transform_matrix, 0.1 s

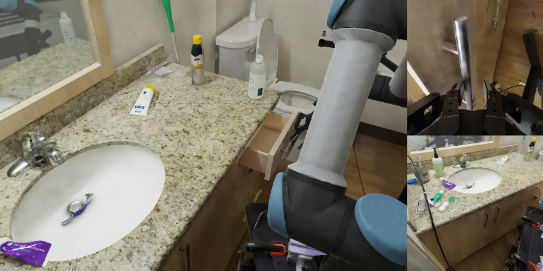R 526 -36 -79, -23 66 -72, -47 -72 -51, 30. Camera -321 338 631, 78 -4 -62, -5 -100 0
matrix: 0.852 -0.471 -0.229 0.526 -0.220 -0.719 0.660 -0.036 -0.475 -0.512 -0.716 -0.079; gripper: 0.030

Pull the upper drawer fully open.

matrix: 0.843 -0.481 -0.242 0.519 -0.243 -0.740 0.627 -0.048 -0.481 -0.470 -0.741 -0.076
